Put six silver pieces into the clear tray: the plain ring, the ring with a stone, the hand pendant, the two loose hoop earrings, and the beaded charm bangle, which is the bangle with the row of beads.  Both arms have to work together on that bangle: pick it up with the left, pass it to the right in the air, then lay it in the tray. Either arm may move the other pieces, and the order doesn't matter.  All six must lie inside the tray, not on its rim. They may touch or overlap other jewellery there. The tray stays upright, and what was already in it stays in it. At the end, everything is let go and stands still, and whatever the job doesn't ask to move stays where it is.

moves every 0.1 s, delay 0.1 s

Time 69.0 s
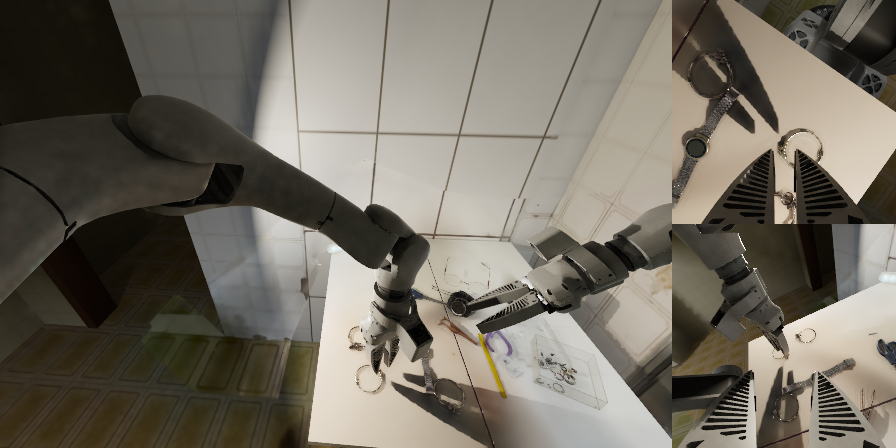C533 R571615339422563500528535589076e632531261 L526655336500600499413500451026e462515317 E500533

L501500504
L501500503
L501500503
L500500502
hold
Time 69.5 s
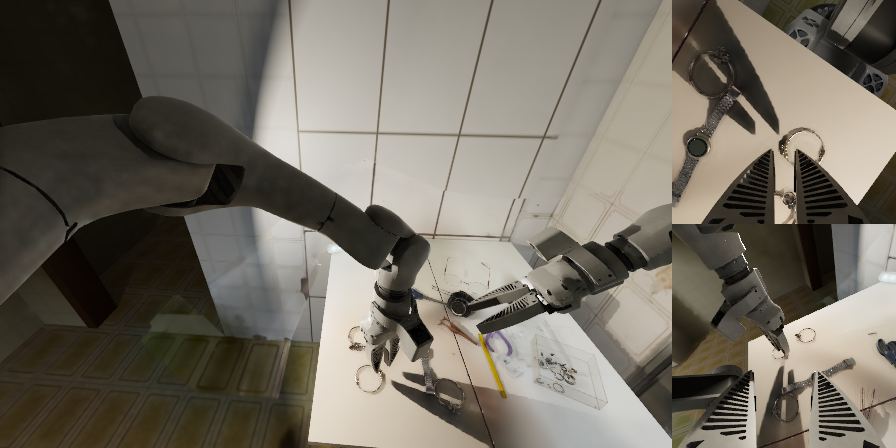C533 R571615339422563500528535589076e632531261 L526655336500600500413500451026e463516317 E500533

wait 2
L500508500501504501500
L499515500501507501500
L501514496500505500500
L502511497
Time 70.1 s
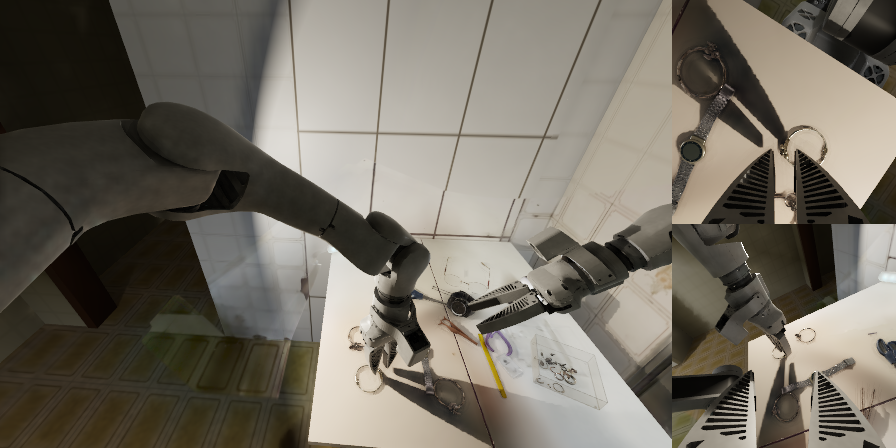C533 R571615339422563500528535589076e632531261 L526659337499600501411500455026e464517317 E500533

L501506498
L501503498
L501502499
L501502499
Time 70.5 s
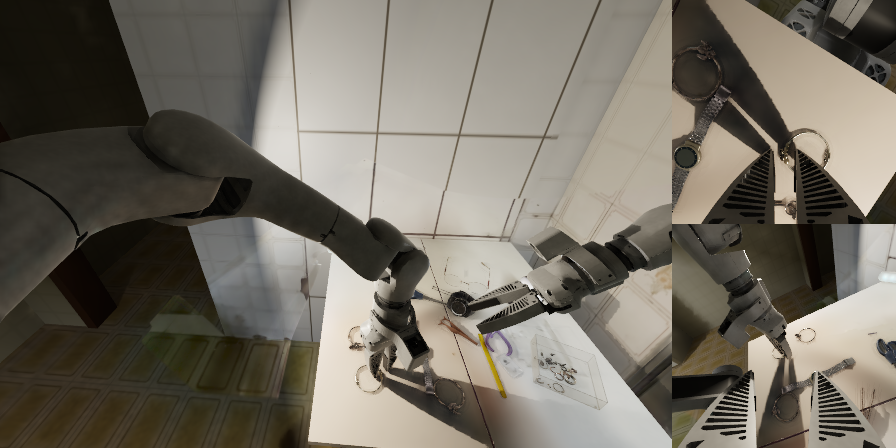C533 R571615339422563500528535589076e632531261 L526661336499600501410500456026e464519317 E500533

L500502499
L500501499
L501500499499500500495
L501500499500500500495
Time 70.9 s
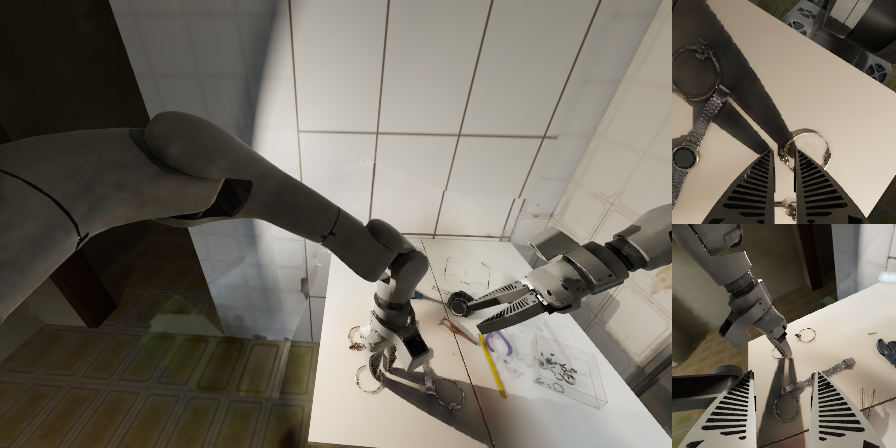C533 R571615339422563500528535589076e632531261 L526662337499600501410500456026e465519317 E500533

L500500498500500500495
L500500498500500500495
L500500499499500500495
L500500500499500500495
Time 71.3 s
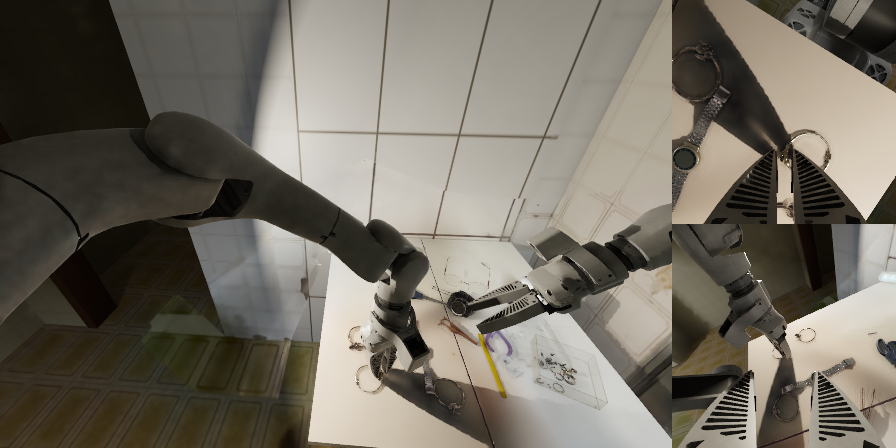C533 R571615339422563500528535589076e632531261 L526662336500600501410500456018e465519317 E500533

L500501499500500500495
L500500498500500500495
L500500500500500500495
L500500500500500500495
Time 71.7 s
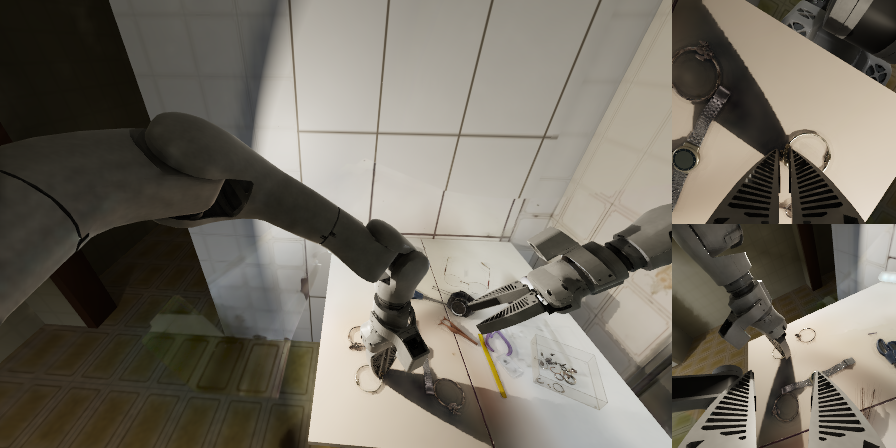C533 R572616342422563501529535589076e633532263 L528663339500600501410500457012e466520320 E500533

L500500500500500500495
L500500499500500500508
hold
hold
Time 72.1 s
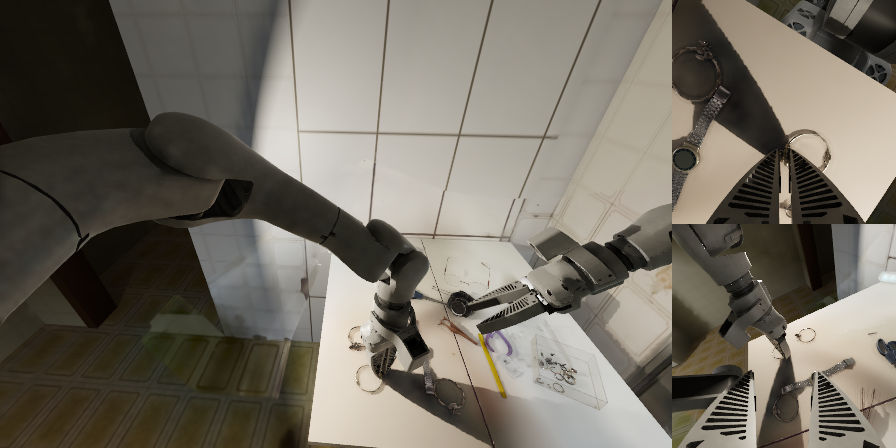C533 R572616342422563501529535589076e633532263 L528663339500600501410500457012e466520320 E500533

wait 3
L500496501
L500492501
L500483501
L500476501
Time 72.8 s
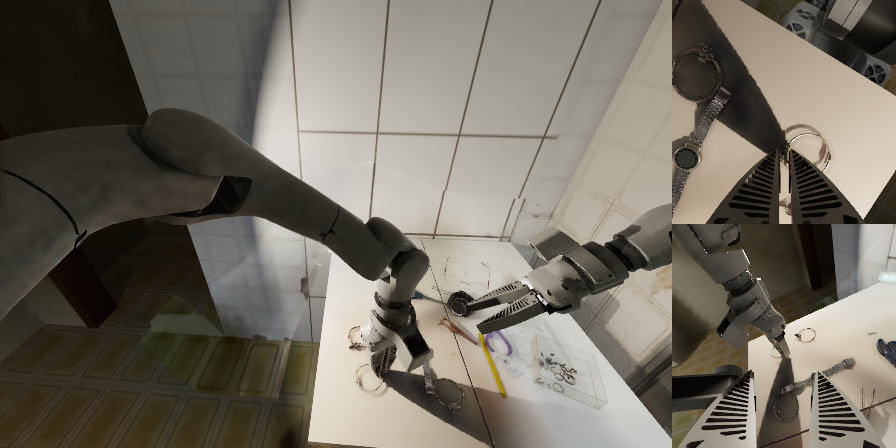C533 R572616342422563501529535589076e633532263 L527661339500600501410500457012e465519320 E500533

L500473502
L500472502
L500483502
L500494502
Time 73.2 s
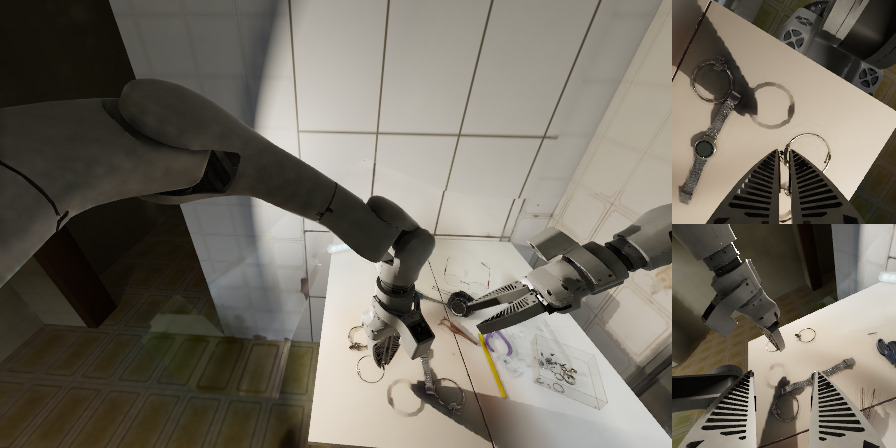C533 R572616342422563501529535589076e633532263 L528651339500600501410500457012e463513320 E500533

hold
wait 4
R495499499500500502500 L497493500500500494500
R491498498500500504500 L494487499499500489500
R486495498500500506500 L493484501499499487500
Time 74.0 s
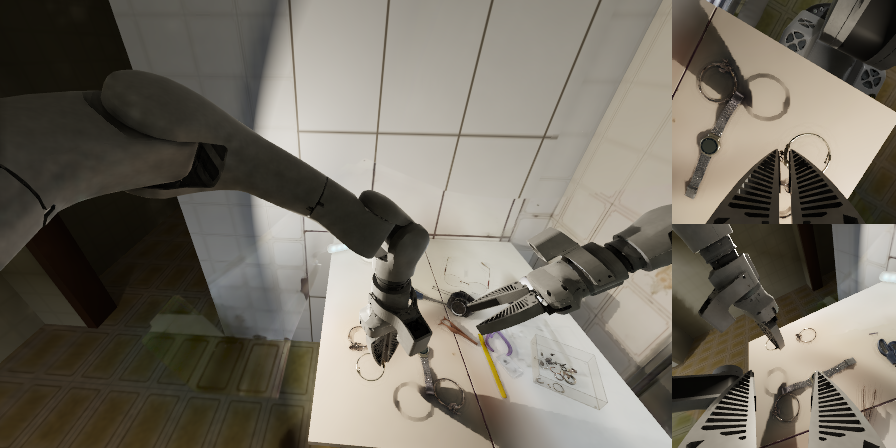C533 R572617342421562501528535589077e633533263 L527649338505600501410505456012e458511320 E500533

R483494498500500506500 L492484502500499486500
R480493497500500507500 L491484501500500486500
R478492498500501509500 L491484500500500486500
R477493498499501509500 L492484501500500486500
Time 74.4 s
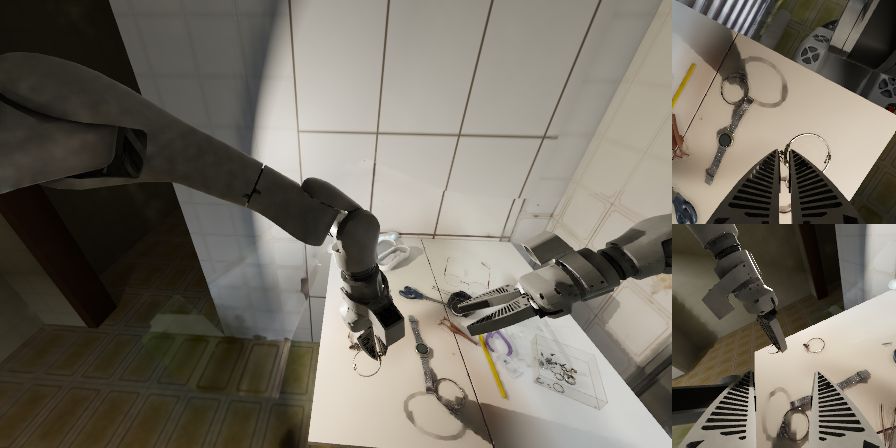C533 R564614337416555500525538589077e632533261 L523641335524597500413521455012e437507315 E500533

R477494497499500508500 L492484500499499486500
R477494496499500508500 L492484500499499486500
R478494496500500509500 L492484500500500486500
R478493497500500509500 L492484500500500486500
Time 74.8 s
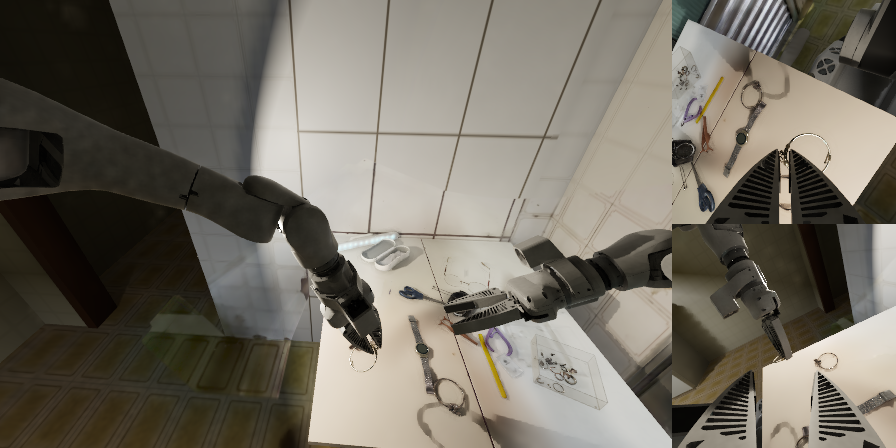C533 R555612336411545500521542588077e632535261 L521635335543590499420538454012e419508310 E500533

R477494496499500509500 L492484499499499486500e461514480
R477494496499500509500 L492484499499499487500e464516480
R478494496499500508500 L493485498499500486500
R478494496499501508500 L493485498499500486500
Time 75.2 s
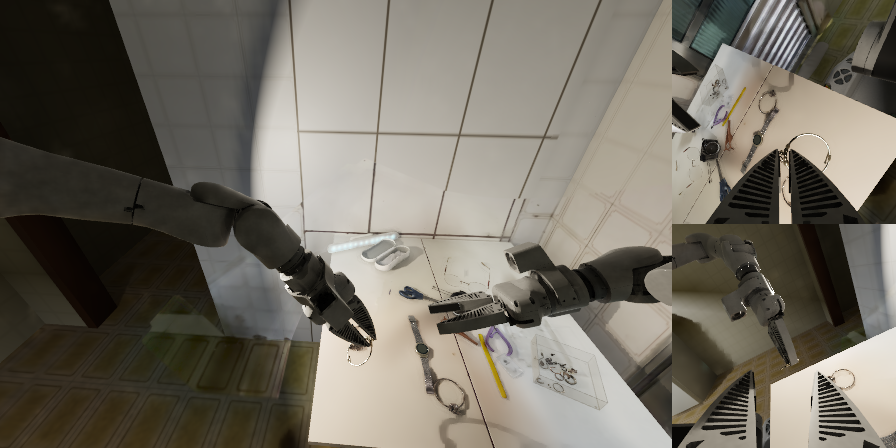C533 R546609334406534500516546588077e632536263 L518628335559581499429552453012e405512302 E500533

R477493497500501509500 L491486499499499486500
R477494496500500509500e498502510 L491486499500499486500
R477495496499500508500e497502511 L490487498499499487500
R478495495499500508500 L490487497499500487500
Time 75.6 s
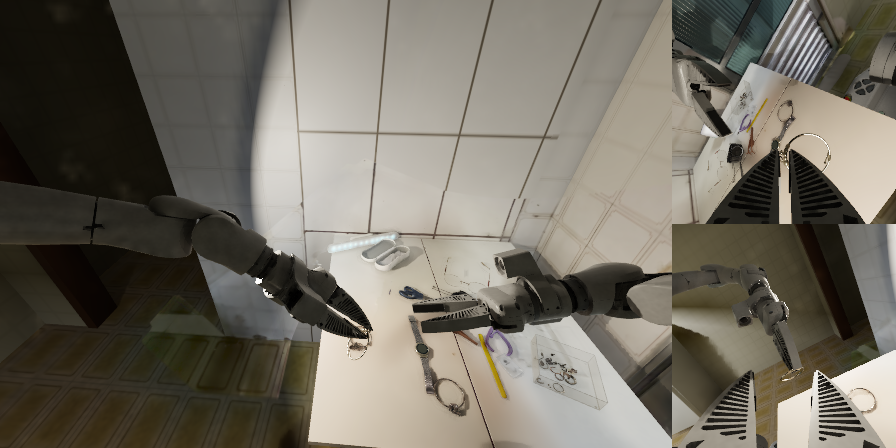C533 R538607333403522500511548587077e631538266 L516621335574567499441565452012e396517295 E500533

R478494496499500509500 L491487497499500487500
R478494496499500509500 L491487497499500487500
R477495494499500508500 L491487498499500486500
R478495494499500508500 L491487497499499486500
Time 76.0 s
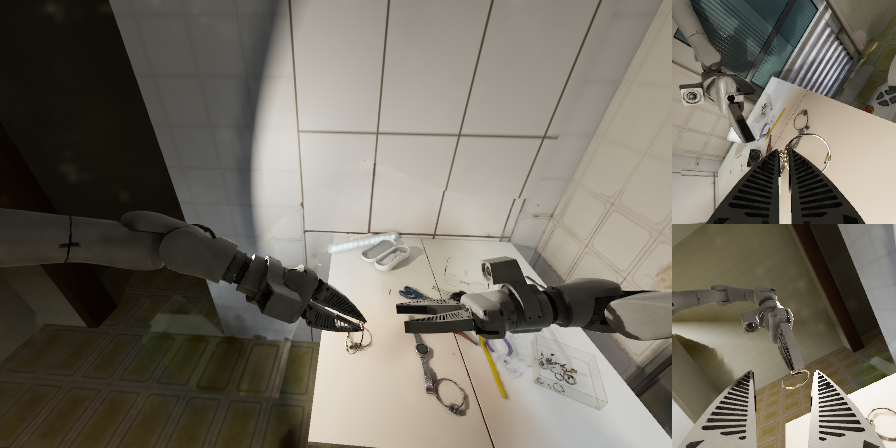C533 R530605331401512500507550587077e630540269 L513615335584554499453573451012e392521291 E500533

R480495497499500508500 L491488496499499487500
R483496497499500506500 L491487496499500487500
R485497497500500505500 L491488496499500487500
R486497501 L491488495499500487500
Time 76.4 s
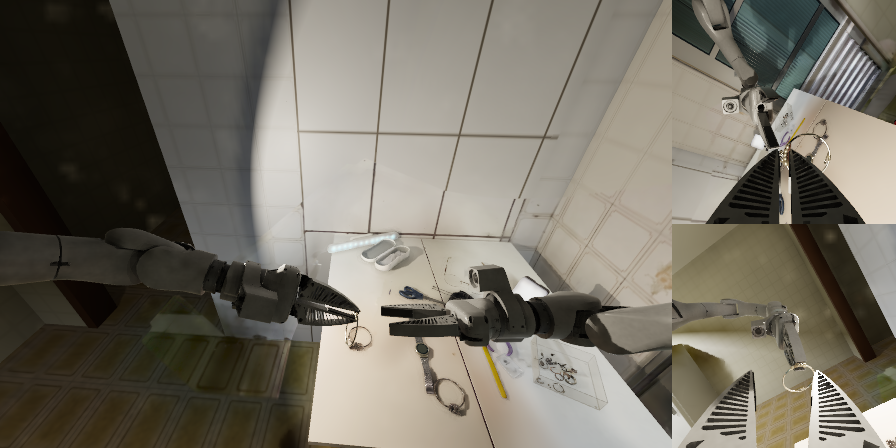C533 R522604329400502500501551586077e629544272 L510607335594533501471582450012e390527290 E500533

R486498501 L491488494498501487500
R486496501 L492489494498501487500
R486496501 L492489494498500487500
R486497501 L492489493498500487500
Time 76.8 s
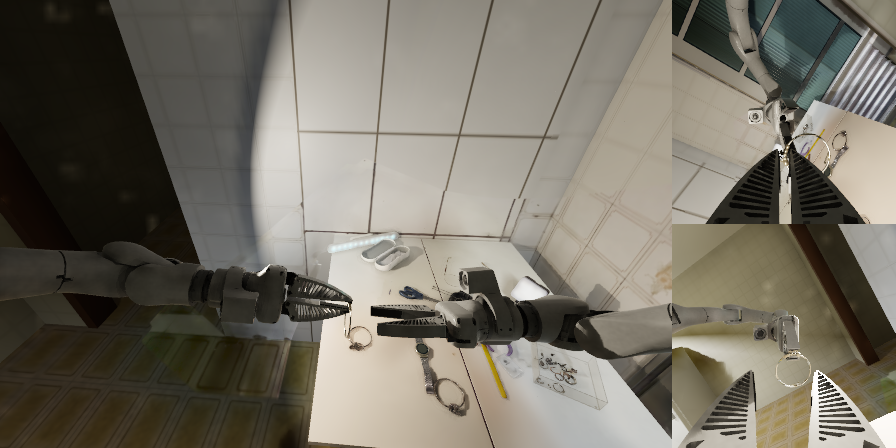C533 R517604329400501501501552586077e628545274 L506600335599514501488586450012e391533291 E500533

R486497501 L492489493498500487500
R491498500 L496496494498501492500
R496498500 L499503494
R498498500 L500503496
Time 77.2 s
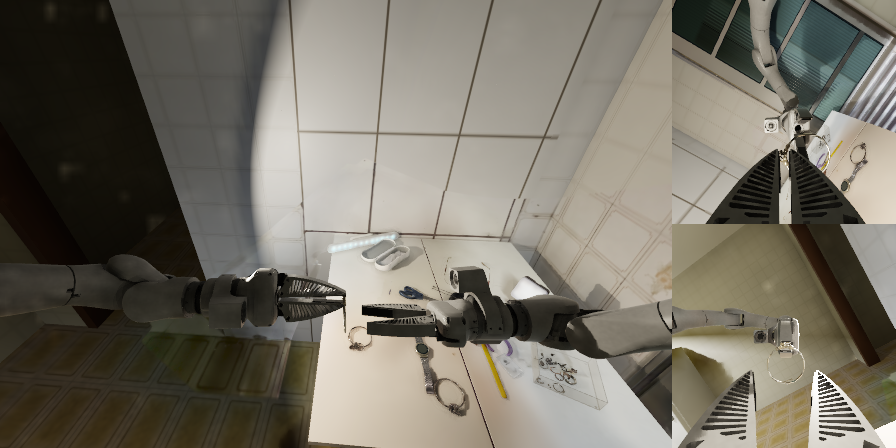C533 R513603329400501501501552586077e627545275 L504596334600500501500586449012e392539292 E500533

R498498500 L500501496
R499498501 L500501497
L500501497
L499501497
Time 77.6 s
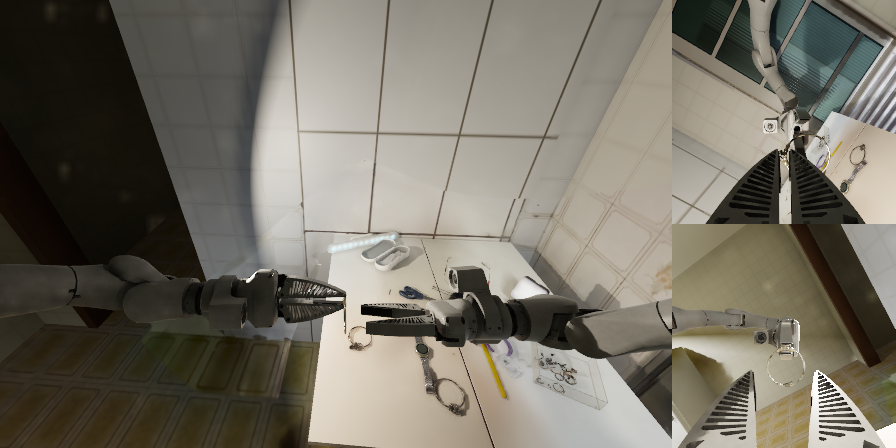C533 R513603329400500501501551586077e627545275 L504596334600500501500586449012e393539292 E500533

hold
hold
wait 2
R490501500
R479502500
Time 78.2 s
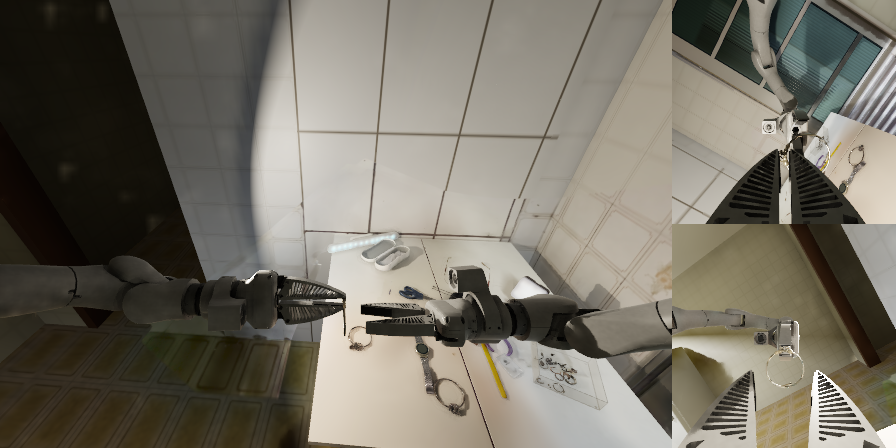C533 R512603329400500501501551586077e627545276 L504596333600500500500586448012e393539292 E500533

R478501499
R483500498
R487500498
R488500498
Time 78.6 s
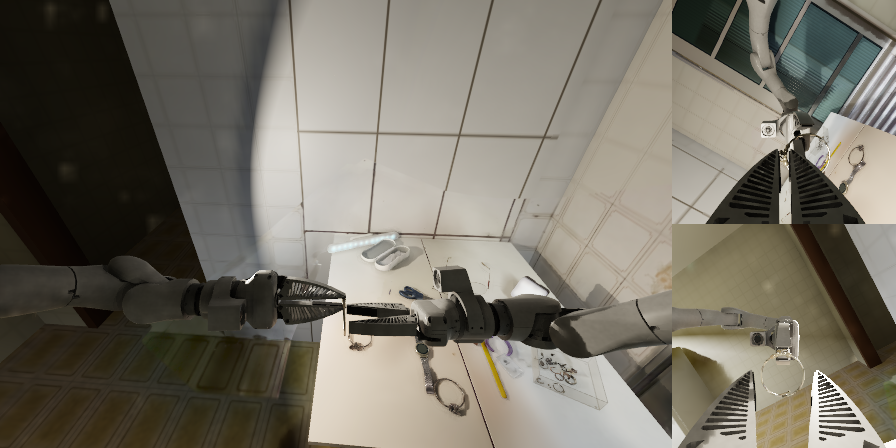C533 R505603330400500501501551586077e625546279 L504596333600500500500586448012e393539292 E500533

R493500499500500500494
R497500499500500500494
R499500499499500500488
R499500499499500500488
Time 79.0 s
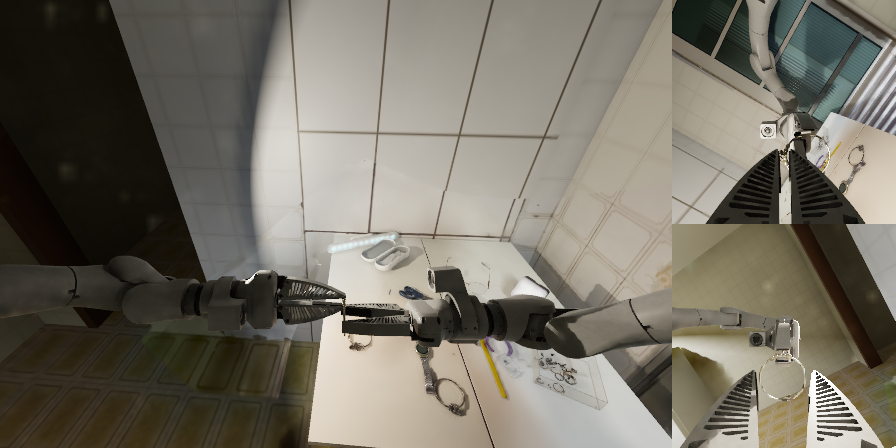C533 R503603329400500501501551586068e625546280 L504596333600500500500586448012e393539292 E500533

R499500499500500500488
R500500500500500500488
R500500500500500500494
R500500500500500500494
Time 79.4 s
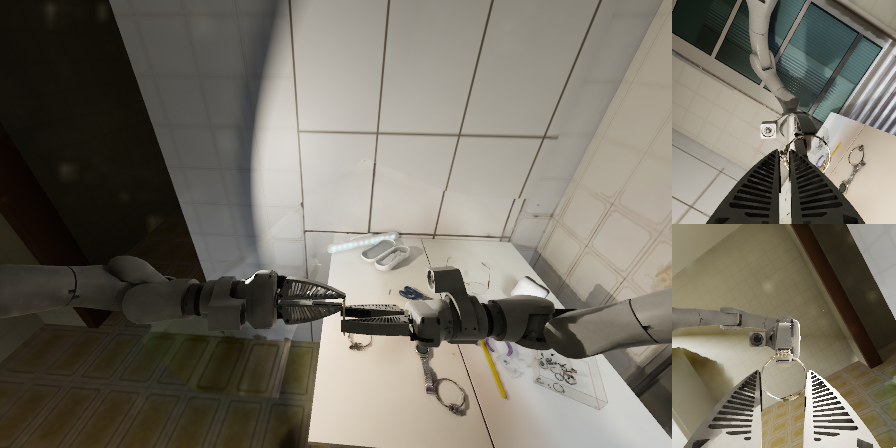C533 R503603329400500501501551586059e625546280 L504596333600500501500586448012e393539292 E500533

R500500500500500500494
R500500500500500500504
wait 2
L501500500500500500516
L501500500500500500516
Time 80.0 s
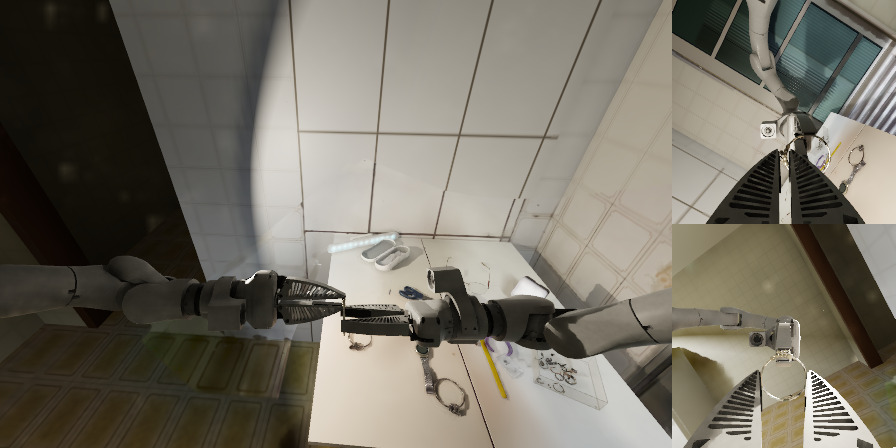C533 R503603329400500501501551586059e625546280 L504596333600500500500586448014e393539292 E500533

L500500501500500500510
hold
hold
hold
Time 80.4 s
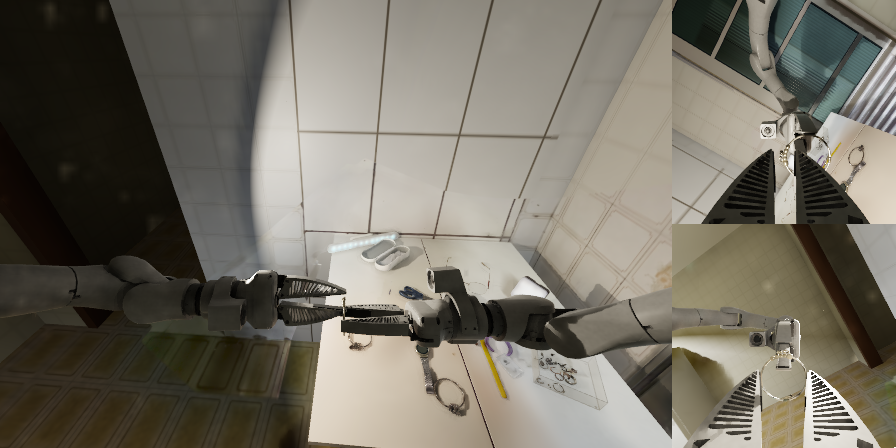C533 R503603329400500501501551586059e625546280 L504596333600500500500586448026e392539292 E500533

hold
L487500500500500502500
L474500500500500503500
R516501500500499498500 L465502501500499515500
R532502500501499497500 L463502502501499525500
R542508502504496491500 L461492509503499529500
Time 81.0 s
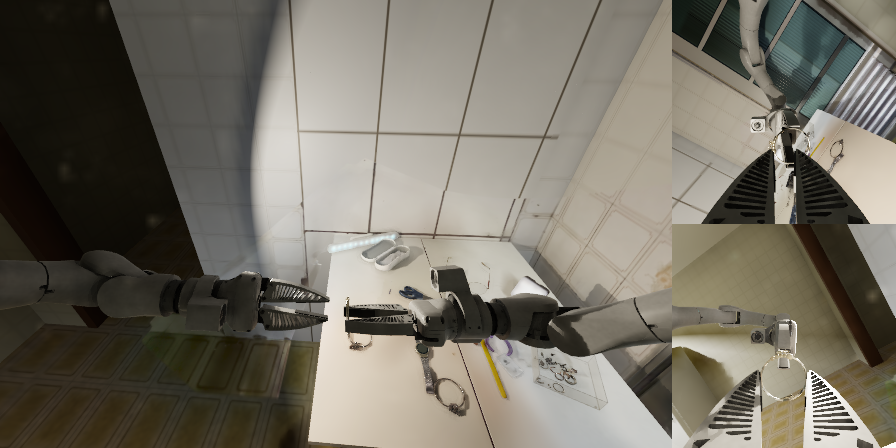C533 R506603329400501500500551586059e626545279 L494600331599514499487583446026e389533287 E500533

R542512503506494485500 L461489511504499530500
R542511506508494484500e507484487 L475488510504499519500e488470470
R542510507508494484500e506487488 L489487509503499507500e495485485
R543511507508494484500 L498491507
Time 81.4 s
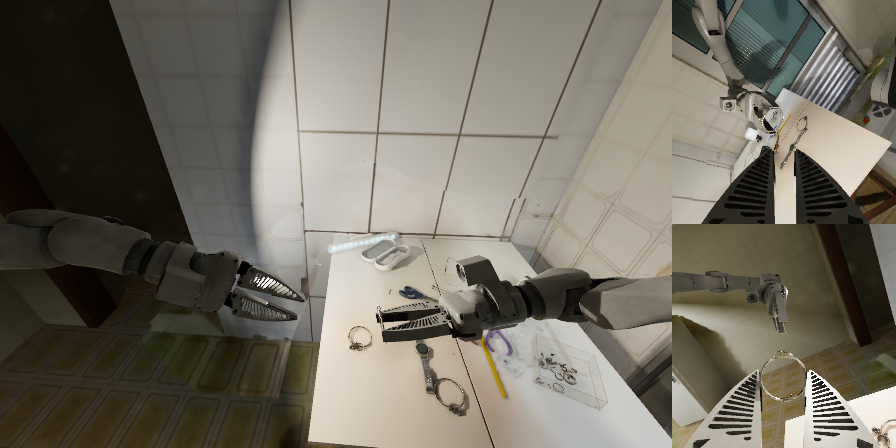C533 R520608328402518493502545589059e628539274 L483600331590543499463577447026e383519276 E500533

R542510507508494484500 L499498502
R542511506507494484500
R542510505507493484500
R542510505507493484500
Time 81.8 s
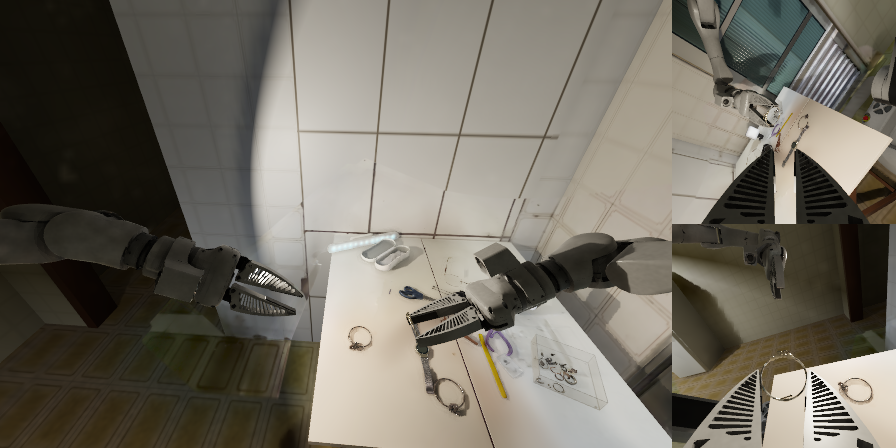C533 R539614330411544486501533594059e630533272 L482598333590544500463577448026e383518275 E500533

R542510505507494484500 Le502492503
R542511505507494485500 Le503491504
R542510505507494485500 L500497503
R542511504507493484500
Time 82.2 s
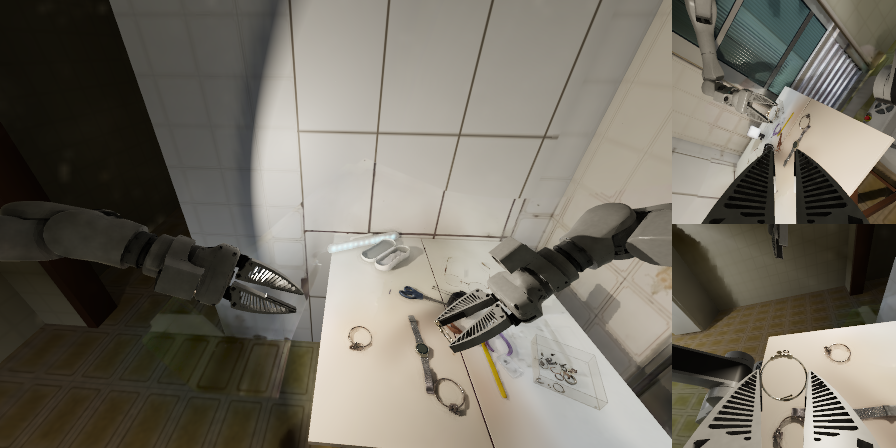C533 R556620331425564483498524597059e630528271 L483597333590543501463577449026e383517276 E500533

R542510504508493484500 L499503498
R541510504507493484500 L499502499
R539510505507494485500
R540511505508494484500 Le503491503
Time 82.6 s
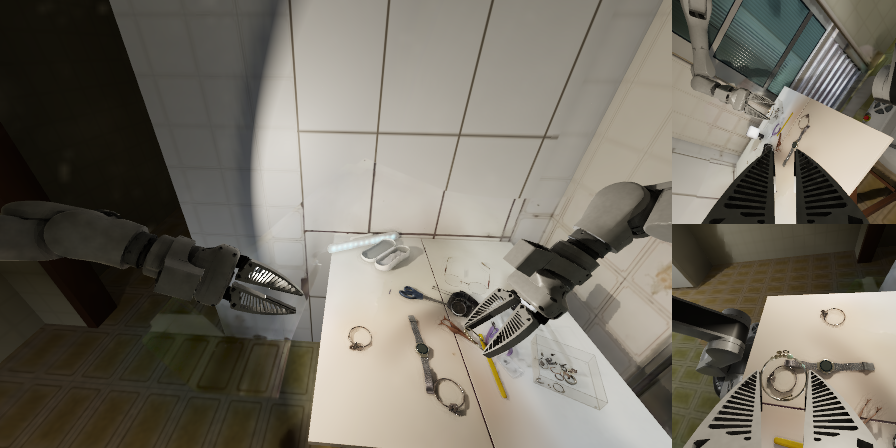C533 R573625332444581484492515599059e631524269 L482597333590544500463577448026e383516276 E500533

R540510505508493484500 Le504490504
R539508506508493485500 L501496502
R540509505507493485500e503500489
R539509505507494485500e503503487
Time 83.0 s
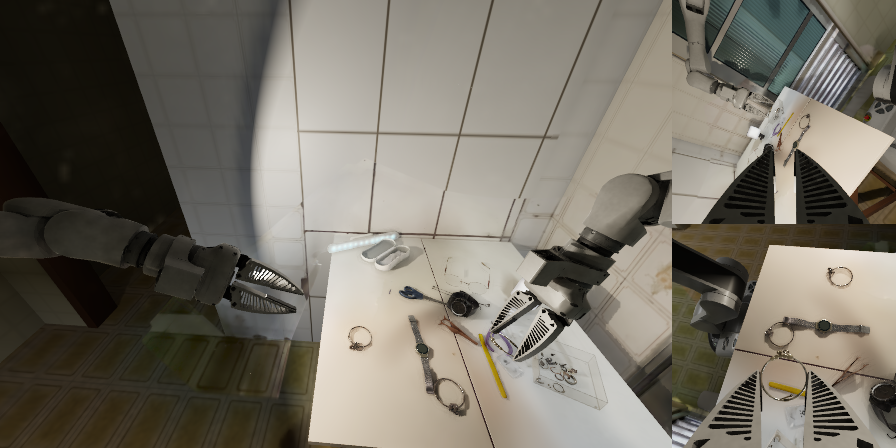C533 R591630334466593488484507599059e631521266 L483597333590544500463577449026e384514277 E500533

R538510503507494485500
R539511504508493485500 Le504490505
R538509506508493485500 Le505489505
R537509506506495488500 L500496503
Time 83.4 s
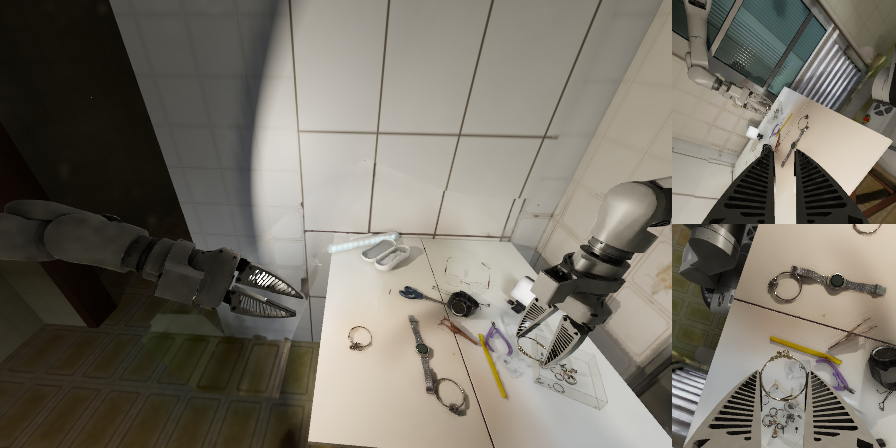C533 R606635334486599494477502597059e632521262 L483598332590543500463577447026e385514278 E500533

R537509506505496490500
R538513502503498495500
R538515499
R538517499
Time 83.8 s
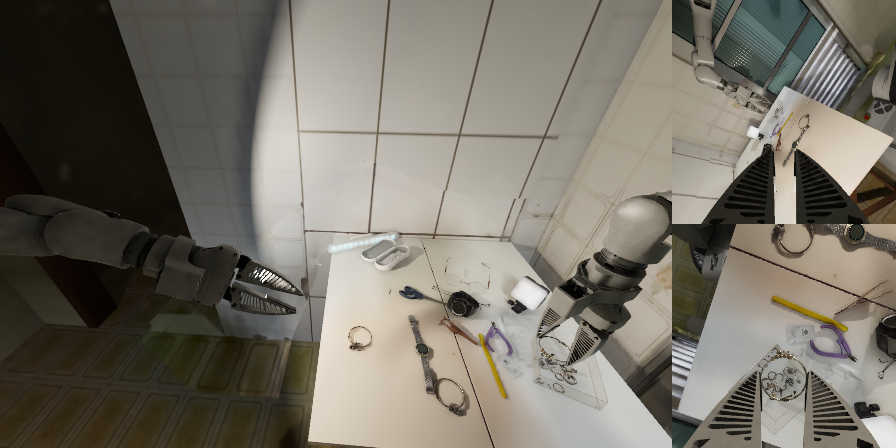C533 R621639337500600501470499595059e633525258 L483597333590544500463577449026e385512279 E500533

R536519501 Le503493503
R524524498 Le503493503
R512529496
R504527496e499512507
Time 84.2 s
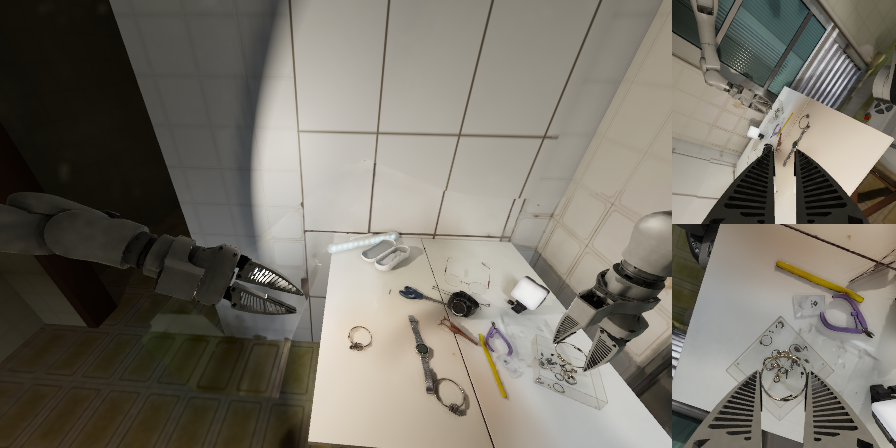C533 R635648338500600502471498596059e633528260 L483597333590544500463577449026e386511280 E500533

R502524495e499514505
R502522490
R502516494
R503507500
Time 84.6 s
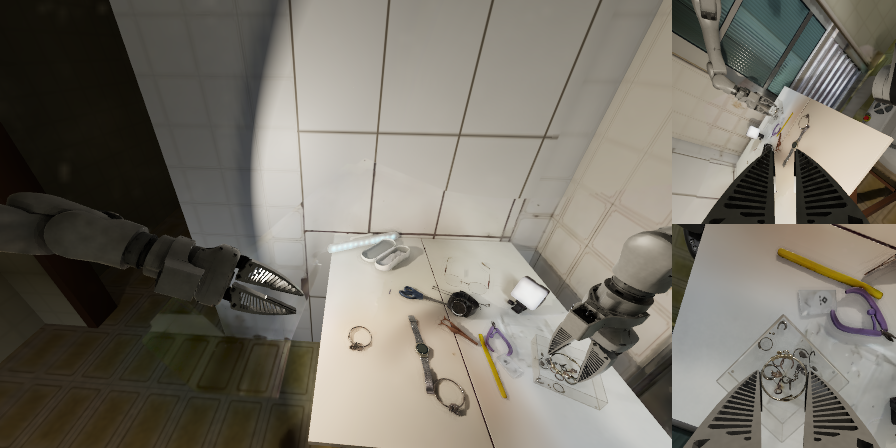C533 R635655337499600501471499596059e632531262 L483597333590544500463577448026e386511280 E500533

R502502500
hold
hold
hold
R499499501500501500514
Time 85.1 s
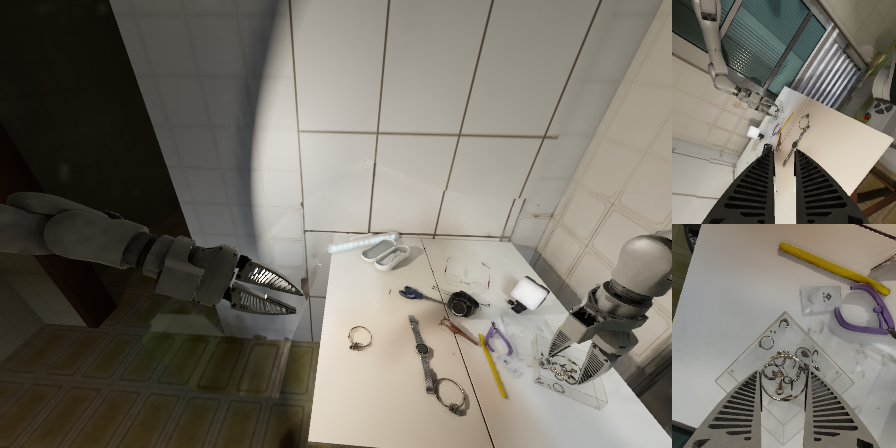C533 R635657337500600501470499595059e632531263 L483597333590544500463577448026e386511280 E500533

R499499501500501500509
R500499500500500500505
R500500500
hold
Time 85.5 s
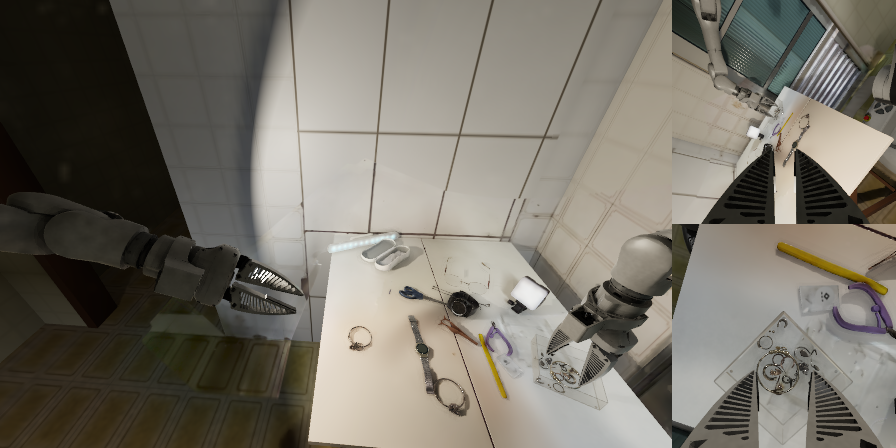C533 R635657337500600501471499596068e632531263 L483597333590544500463577448026e386511280 E500533

hold
R500485499
R500469499
R500457505
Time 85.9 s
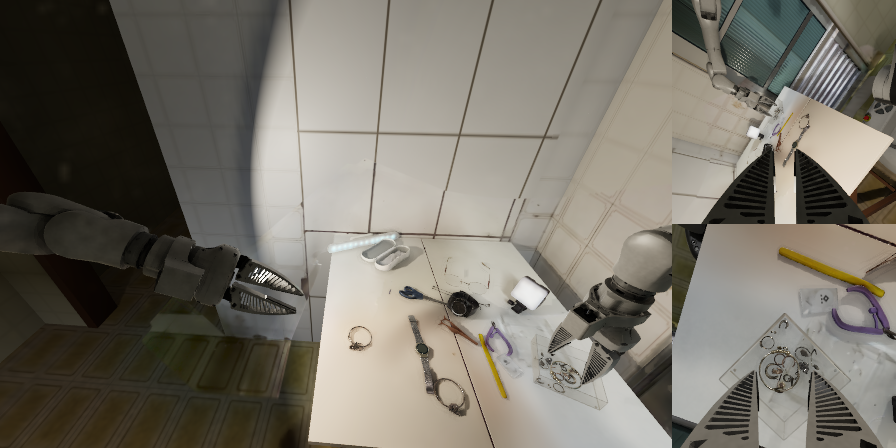C533 R635653337500600500471500596068e632531262 L483597333590544500463577448026e386511280 E500533

R500451509
R501450512
R501451514
R500471510
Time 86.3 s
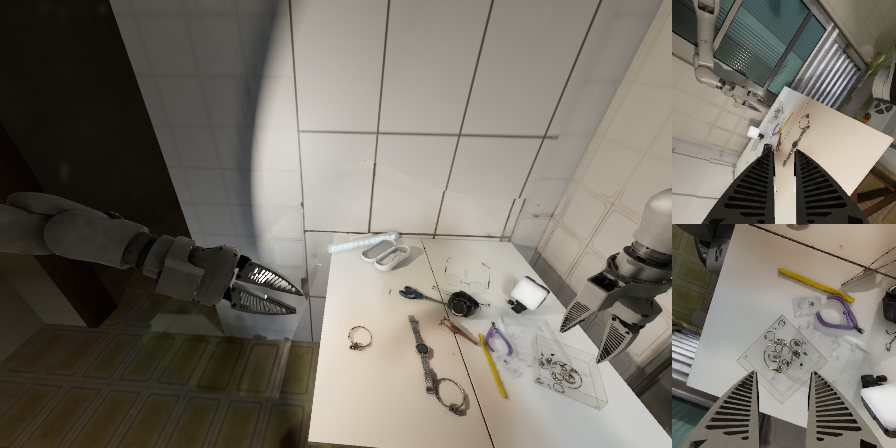C533 R635635339500600500471500596068e633529258 L483597333590544500463577448026e386511280 E500533

R501489506
hold
hold
hold
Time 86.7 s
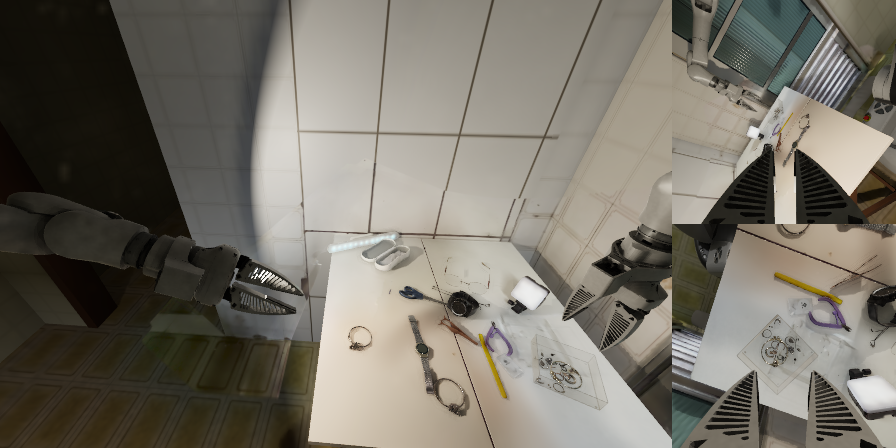C533 R635630341500600501471499596068e633528259 L483597333590544500463577448026e386511280 E500533

hold
hold
hold
hold
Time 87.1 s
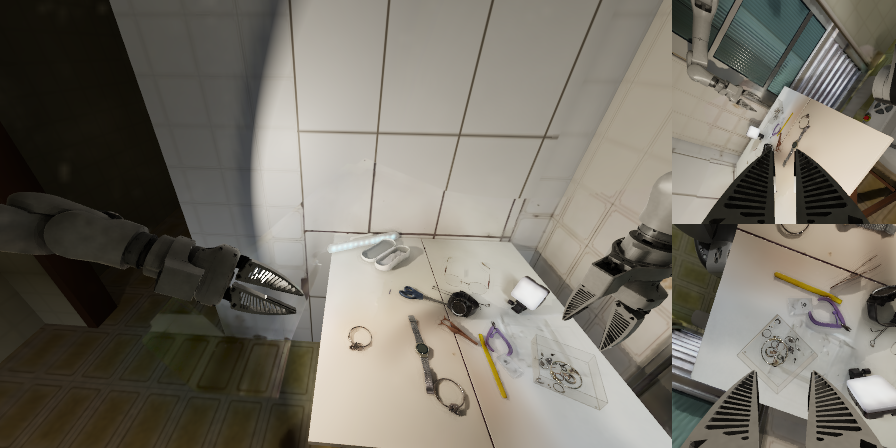C533 R635630341500600501471499596068e633528259 L483597333590544500463577448026e386511280 E500533

hold
hold
hold
hold
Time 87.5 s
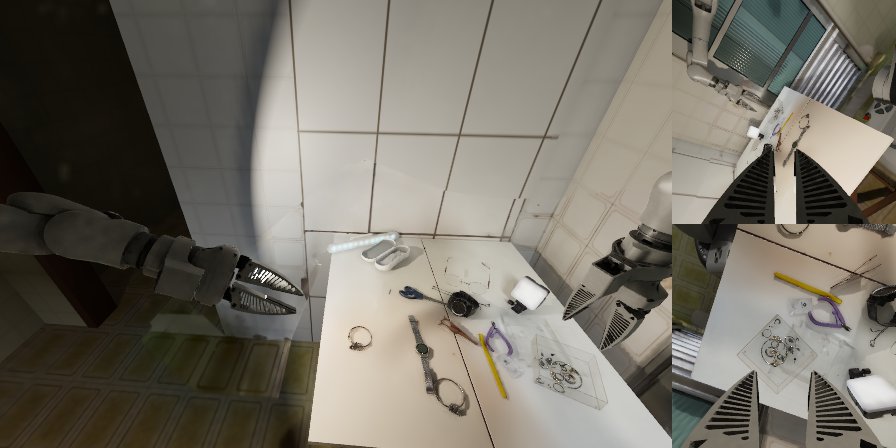C533 R635630341500600501471499596068e633528259 L483597333590544500463577448026e386511280 E500533

hold
hold
hold
hold
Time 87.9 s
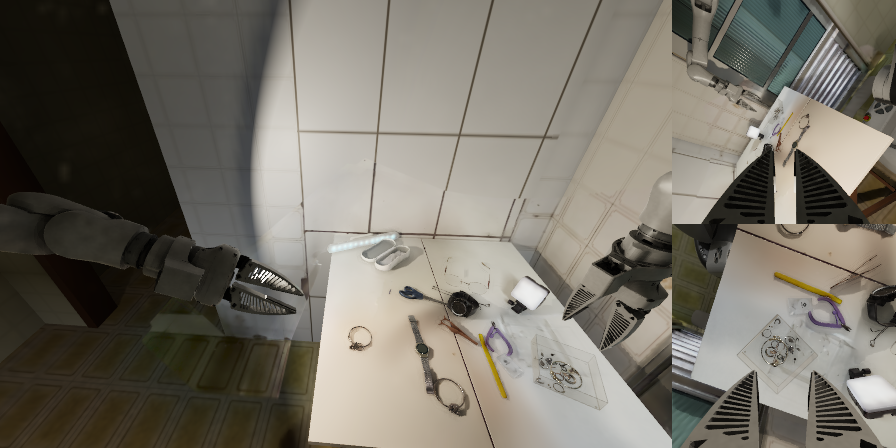C533 R635630341500600501471499596068e633528259 L483597333590544500463577448026e386511280 E500533

done
